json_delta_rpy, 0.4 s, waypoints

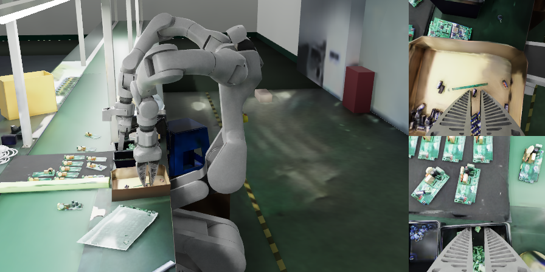R 219 -183 22, 16 3 -99, 14 -99 0, 22. L 75 134 20, 4 -15 -99, -95 -30 0, 19. Base. Camera -58 1752 802, -5 -94 -34, -100 6 0

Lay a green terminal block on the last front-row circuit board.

{"right": {"position": {"x": 0.7, "y": -0.1, "z": -1.5}, "rotation": {"roll": 0.0, "pitch": -0.2, "yaw": 0.0}, "grip": 0.11}, "left": {"position": {"x": 2.3, "y": 0.2, "z": -1.7}, "rotation": {"roll": 0.4, "pitch": 0.0, "yaw": 0.1}, "grip": 0.10}}
